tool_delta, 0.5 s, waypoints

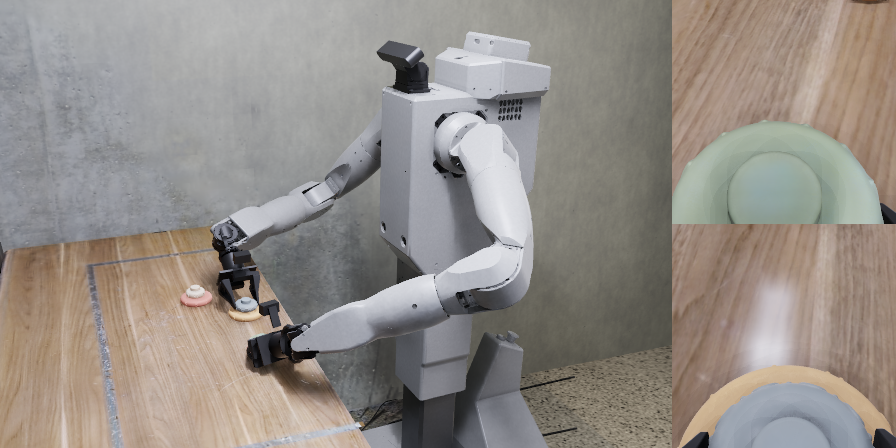R -238 869 1774, 35 58 -74, -90 0 -43, 60. L -174 888 1572, -50 48 72, 82 0 57, 73. Base. Camera 903, 0 34 94, 100 0 0

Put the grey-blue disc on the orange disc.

R499500501500500500518 L499499502500500500517 B500500500
